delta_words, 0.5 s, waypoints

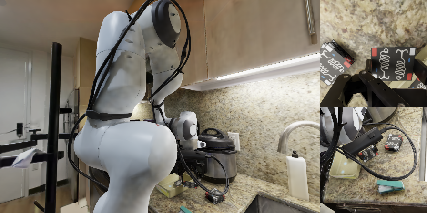R 132 339 641, -1 100 -2, -95 -1 30, 64. Camera 404, 0 -6 100, 100 4 0

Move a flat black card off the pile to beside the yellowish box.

R left 49 up 3 cw 22 tipright 1 close 10
